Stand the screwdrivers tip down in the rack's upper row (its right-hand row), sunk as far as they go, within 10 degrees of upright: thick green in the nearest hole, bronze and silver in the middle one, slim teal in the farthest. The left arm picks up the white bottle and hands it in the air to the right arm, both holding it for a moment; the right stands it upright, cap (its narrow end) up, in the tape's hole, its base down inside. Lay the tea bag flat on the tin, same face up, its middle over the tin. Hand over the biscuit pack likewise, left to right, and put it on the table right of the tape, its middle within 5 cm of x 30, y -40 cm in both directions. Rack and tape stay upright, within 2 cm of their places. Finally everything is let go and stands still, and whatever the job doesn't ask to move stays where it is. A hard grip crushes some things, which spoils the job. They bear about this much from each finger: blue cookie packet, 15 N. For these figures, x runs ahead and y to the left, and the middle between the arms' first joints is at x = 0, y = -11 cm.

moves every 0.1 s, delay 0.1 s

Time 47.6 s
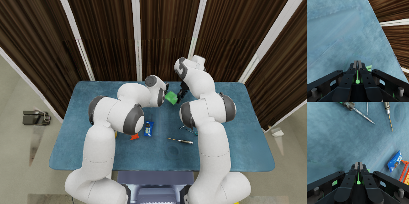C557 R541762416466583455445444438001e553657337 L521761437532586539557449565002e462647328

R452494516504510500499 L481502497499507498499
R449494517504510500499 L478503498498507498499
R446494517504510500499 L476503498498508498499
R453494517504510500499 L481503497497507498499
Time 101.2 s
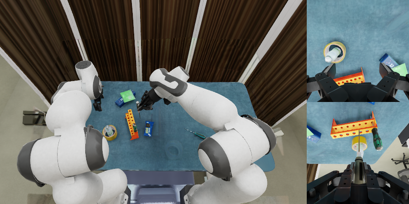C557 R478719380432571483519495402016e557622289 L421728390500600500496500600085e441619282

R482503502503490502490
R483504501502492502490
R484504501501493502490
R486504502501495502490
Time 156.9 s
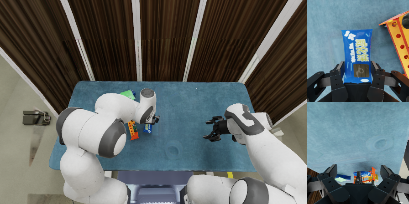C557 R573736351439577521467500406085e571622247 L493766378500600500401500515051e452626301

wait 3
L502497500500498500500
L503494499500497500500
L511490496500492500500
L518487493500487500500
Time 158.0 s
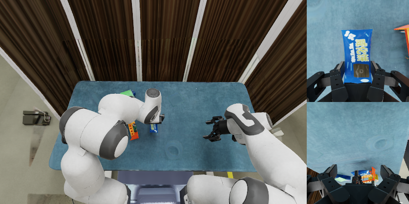C557 R573736351439577521467500406085e571622247 L504763376501600501400501493051e455626301

L539481480499471502500
L538482481499471502500
L537483482499471502500
L537483483499471502500
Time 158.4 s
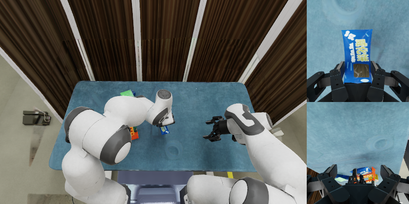C557 R573736351439577521467500406085e571622247 L519759370501600500407501462051e458626298

L537484483499471502500
L538485484499471502500
L538487484499471502500
L539488485499471502500
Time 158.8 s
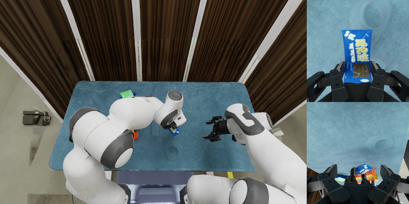C557 R573736351439577521467500406085e571622247 L530755366501600500420501441051e461626297

L540490485499471502500
L540491486499471502500
L527494491499480502500
L524494493500481502500
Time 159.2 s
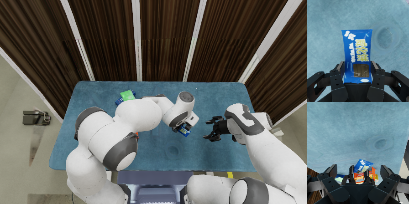C557 R573736351439577521467500406085e571622247 L543752361502600500438501421051e464627297

L520495495500482503500
L520494495500482503500
L515495496500487503500
L512496497500489503500
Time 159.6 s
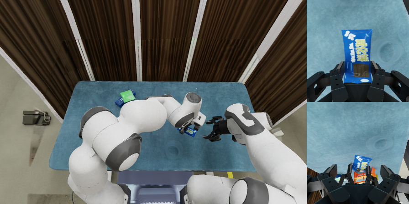C557 R573736351439577521467500406085e571622247 L550750359503600499452501412051e466628298

L509496498500491503500
L508497499500491503500
L507497499501492503500
L507497498501492503500
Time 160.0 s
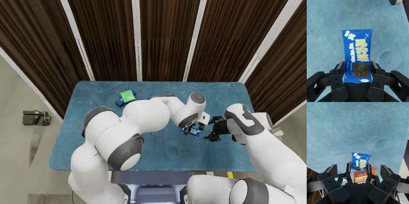C557 R573736351439577521467500406085e571622247 L553750358503600499459500409051e468628298

L504497499501494503500
L504497499501494504500
L503497500501494504500
L502497501501495503500
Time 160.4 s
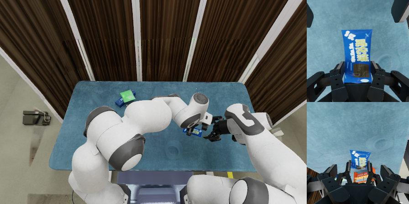C557 R573736351439577521467500406085e571622247 L556749357502600499464500407051e469629298

L500498502501497503500
L498498502501498503500
L496498502501498503500
L496498502501499503500
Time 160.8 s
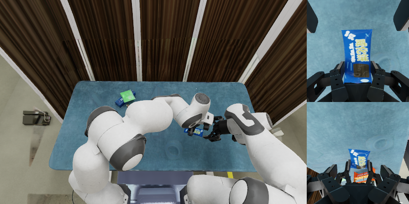C557 R573736351439577521467500406085e571622247 L557749357503600499466500406051e469629299

L496498502501499503500
L496498502501499503500
L496499502501499503500
L497499502
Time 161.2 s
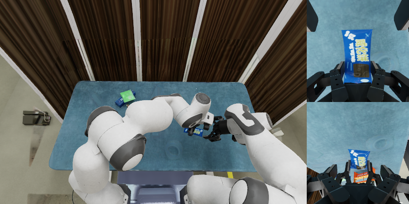C557 R573736351439577521467500406085e571622247 L556748357500600499467500406051e470629299

L498500501
hold
hold
hold
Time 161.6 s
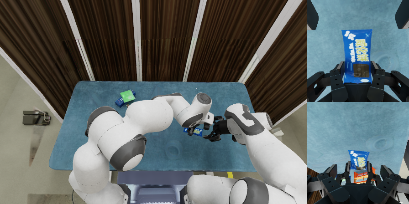C557 R573736351439577521467500406085e571622247 L556748357499600500467500406051e470629299

R497505501
R494509502500501501500
R488517505
R484523507500501502500
R484526507
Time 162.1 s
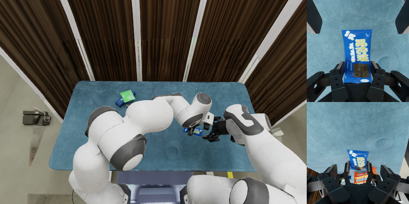C557 R570738352439576522465499406085e572621248 L556749357499600500467500406051e470629299

R487525506
R491523506
R494520507
R496517507
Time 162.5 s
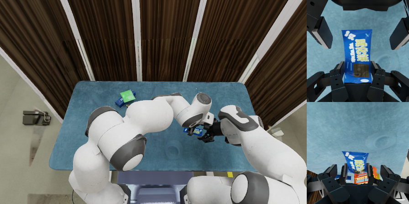C557 R566743353438575522464498407085e573621253 L556749357499600500467500406051e470629299

R496516506
R496515506
R497513506
R498513505
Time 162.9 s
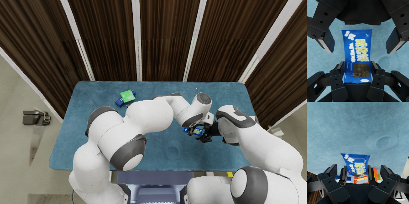C557 R564746353438575522464498407085e574620256 L556749357499600500467500406051e470629299

R498513505
R499511505
R500510504
R501508504
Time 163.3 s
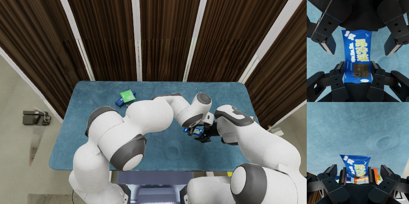C557 R563747354437575522464497407085e574620257 L556749357499600500467500406051e470629299

R502507504
R502507504501498499466
R502507504501498499466
R502506504501498499470
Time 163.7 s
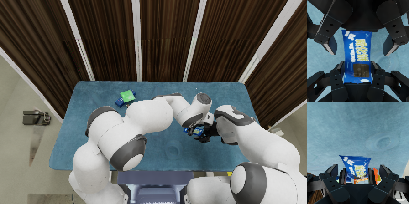C557 R563748354438575522465498406072e574620258 L556749357499600500467500406051e470629299

R502504504501499499479
R501502504500499500488
hold
hold
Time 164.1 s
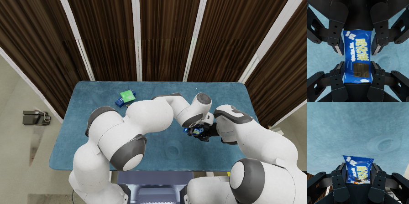C557 R564749354438576522466499406051e574619261 L556749357499600500467499406051e470629299

hold
R499498500
R499497500
R499497500
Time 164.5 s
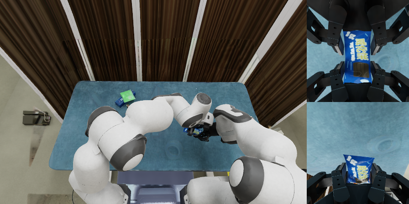C557 R564749355438576521466499406051e574619262 L556749358499600500467500405051e470629299

R499497500
R499497500
R499498499
R499498499
R500498499
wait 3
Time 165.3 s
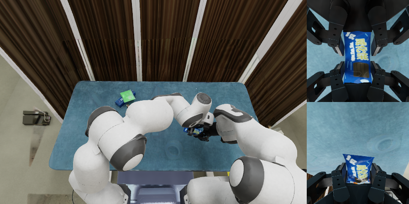C557 R563749355438575521466499406051e574619262 L556749358499600500467500405051e470629299

hold
hold
L500500500500500500534
L500500500500500500534
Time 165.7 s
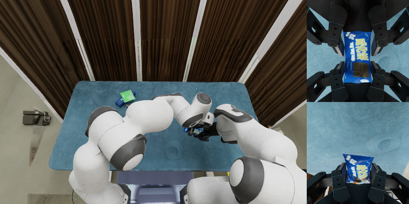C557 R563749355437575521466498406051e574619262 L556749358499600500467500406054e470629299

L500500500500500500531
L500500500500500500522
L500500500500500500512
hold
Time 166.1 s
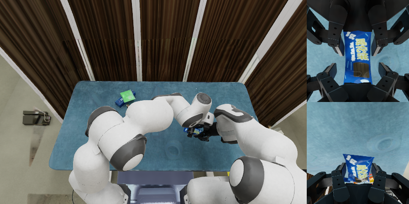C557 R564749355437575521466498406051e574619261 L556749358500600500467500406085e470629299

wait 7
L495495501
L491490503
L481480506
L471470509
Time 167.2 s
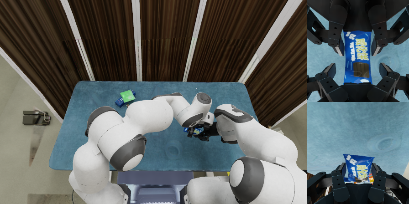C557 R564748355437575522466499406051e574619261 L556747358500600501467501405085e469628298

L467470508
R503505497 L466464505
R506509496 L468460502
R506510496 L474466499
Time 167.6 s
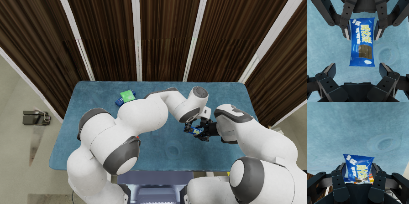C557 R564749354437575522466498406051e574619261 L549738363500600502468502405085e464626294

R514520492501500498500 L481472496
R521530488 L486478494
R523533488 L490486493497501500500
R526539487 L491492494497501500500
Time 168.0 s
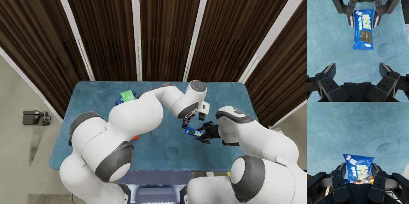C557 R567753351437575522466499406051e575619264 L546729363500600503468502405085e461624290

R527543488 L492497495497501500500
R529546488500500497500 L492499495497500500500
R524538493499500497500 L492500495497500500500
R522537497499499496500 L492500495497500500500
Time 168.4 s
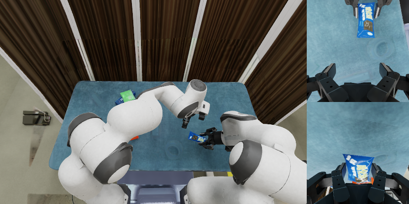C557 R573763345438575523465499406051e576619273 L546728363500600503467502406085e460623289

R520535501500499497500 L492500495497500500500
R519534503500499497500 L493499496
R518532502 L495499498
R514529504 L497499499
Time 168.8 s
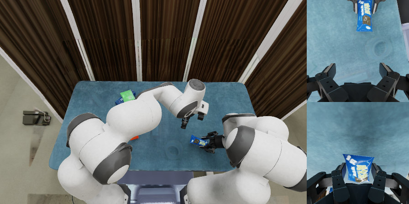C557 R577771343439576522465499406051e576621284 L544729362500600500467500405085e460623289

R511526505
R508522507
R506520507
R504519508
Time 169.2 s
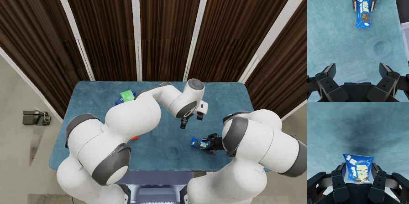C557 R578775343440577522465499406051e576623291 L544728362500600500467500405085e459623288

R503516508
R502516508
R502516508
R502514508
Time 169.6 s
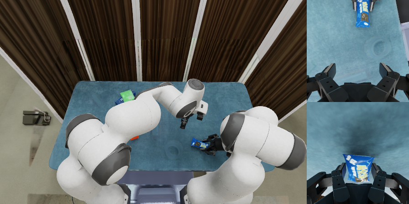C557 R579778343440577522465499406051e576624295 L544728362500600500467500405085e459623288

R502512508
R502510508
R501508508
R501507506
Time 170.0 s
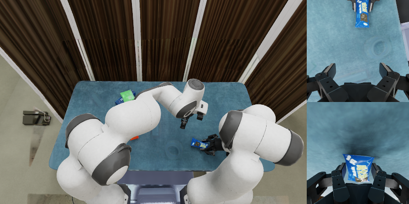C557 R579779344440577522465500406051e576625298 L544728362500600500467500405085e459623288

R501506503
R501504501
hold
hold
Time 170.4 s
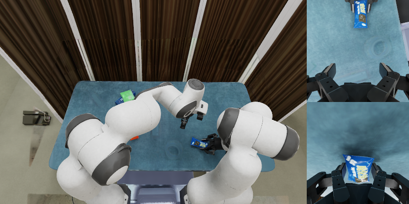C557 R579780345439576522466500406051e576626301 L544728362500600500467500405085e459623288

hold
hold
hold
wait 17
R499499500500500500534
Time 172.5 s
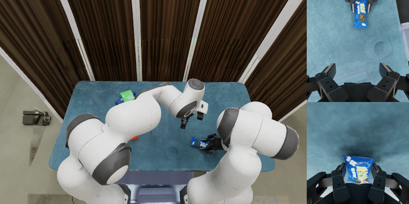C557 R579781345440577521466500406052e576626301 L544728362500600500467500405085e459623288

R499499500500500500534
R499499500500500500531
R499498501501500500522
R499498502501500500513
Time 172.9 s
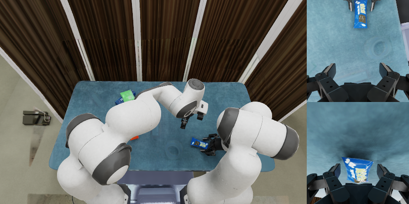C557 R579781345440577521466500406083e576626301 L544728362500600500467500405085e459623289

R499498502
hold
hold
hold
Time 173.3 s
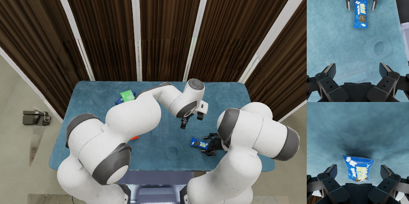C557 R579780345440577522466500406085e576626300 L544728362500600500467500405085e459623289

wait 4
R503497499
R505494498
R513484495
R520474491
R528462488
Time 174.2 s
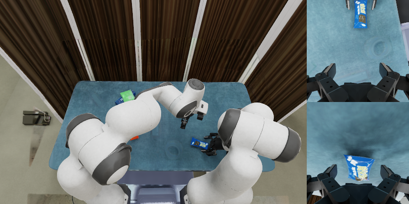C557 R583777344441578521467501405085e577624294 L544728362500600500467500405085e459623289

R531454487
R525448489500502502500
R517446490500503503500
R507453492499502504500
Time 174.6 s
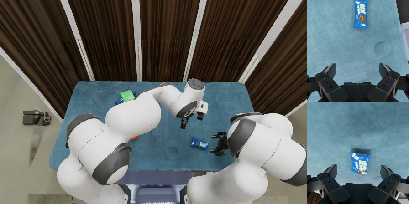C557 R592765342442578522467502406085e579621280 L544728362500600500467500405085e459623289

R500462493499502504500
R497476493498501504500
R496487492497501503500
R497494491497500503500
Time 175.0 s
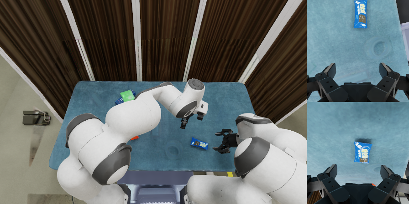C557 R592758343441577525466504406085e578620269 L544728362500600500467500405085e459623289

R498497491496500503500
R499498491496500502500
R500498492496500502500
R501497494497500502500
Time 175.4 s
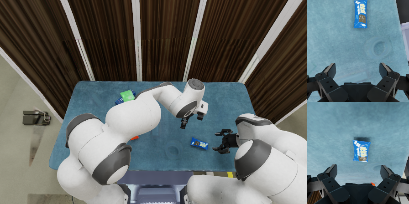C557 R591758341441577523466502406085e578619267 L544728362500600500467500405085e459623289

R501497496
R501498499
R501498501
hold
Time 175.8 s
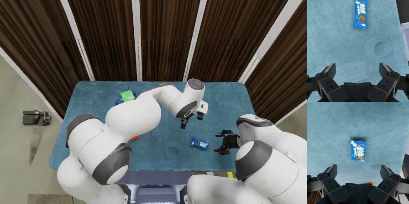C557 R591757340440577522465500406085e578619267 L544728362500600500467500405085e459623289

hold
hold
hold
hold
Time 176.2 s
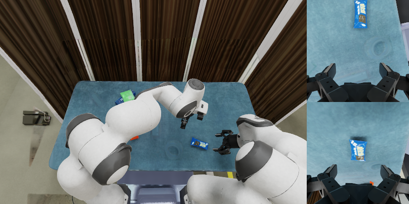C557 R591757340440577522465500406085e578619267 L544728362500600500467500405085e459623289

hold
hold
hold
hold
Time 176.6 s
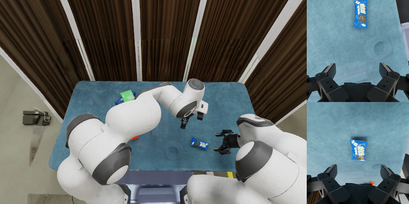C557 R591757341440577522465500406085e578619267 L544728362500600500467500406085e459623289

hold
hold
hold
hold
